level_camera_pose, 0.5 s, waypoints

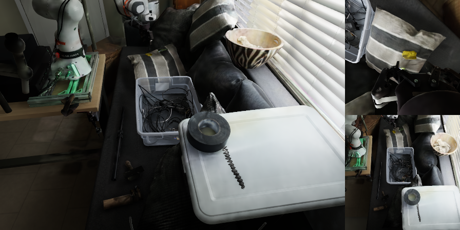R -194 665 1604, 6 100 0, -63 3 78, 86. Camera 624, 0 66 75, 100 0 0
R452666651506600500437503578086

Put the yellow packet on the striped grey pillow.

done
